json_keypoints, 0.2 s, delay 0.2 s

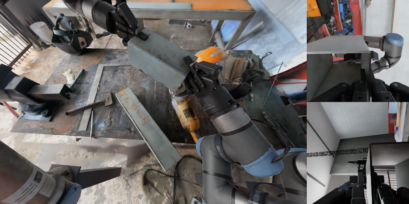R 396 -65 433, 82 53 23, 12 23 -97, 15. L 470 70 462, -46 -86 -20, -11 -17 98, 5. Camera 129 8 655, 49 7 -87, 7 -100 -3
{"right": {"points": [297.8, -129.2, 405.4, 393.5, -69.2, 449.6, 397.7, -61.4, 416.1]}, "left": {"points": [524.9, 173.7, 486.7, 468.2, 67.8, 474.5, 471.0, 72.1, 450.0]}}

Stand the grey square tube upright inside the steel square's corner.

{"right": {"points": [297.2, -129.0, 403.8, 391.9, -70.3, 455.2, 398.1, -59.4, 406.4]}, "left": {"points": [524.8, 173.7, 486.6, 468.5, 68.3, 472.0, 470.7, 71.7, 452.5]}}
